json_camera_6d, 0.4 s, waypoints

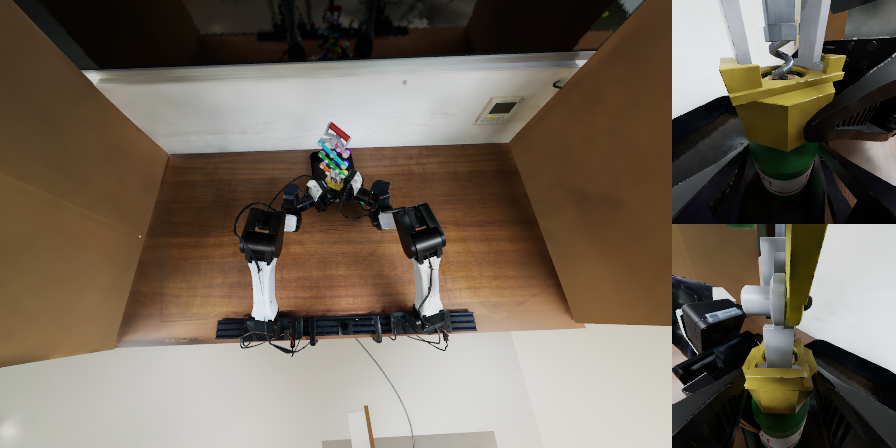R 3 -153 911, -85 -46 26, 53 -80 29, 61. L -16 -132 954, 83 -42 35, 53 79 -31, 66. Camera 910, -1 -37 -93
{"right": {"position": [0.003, -0.153, 0.911], "rotation": [-0.069, -0.382, -0.922, 0.525, -0.799, 0.292], "gripper": 0.061}, "left": {"position": [-0.016, -0.132, 0.954], "rotation": [0.150, -0.443, -0.884, 0.531, 0.790, -0.306], "gripper": 0.066}}

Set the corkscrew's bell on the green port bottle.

{"right": {"position": [0.004, -0.155, 0.904], "rotation": [-0.060, -0.385, -0.921, 0.562, -0.776, 0.287], "gripper": 0.020}, "left": {"position": [-0.017, -0.132, 0.954], "rotation": [0.150, -0.443, -0.884, 0.531, 0.790, -0.306], "gripper": 0.025}}
